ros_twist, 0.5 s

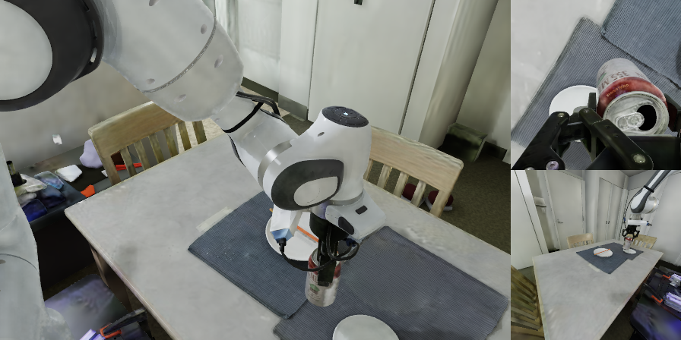R 475 -165 160, 0 0 -100, 82 58 0, 64. Camera 28 -430 783, 56 57 -60, 72 -70 0

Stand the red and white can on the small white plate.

twist: {linear: {x: -0.002, y: -0.116, z: 0.001}, angular: {x: 0.00, y: 0.00, z: -0.08}}
gripper: {position: 0.064}
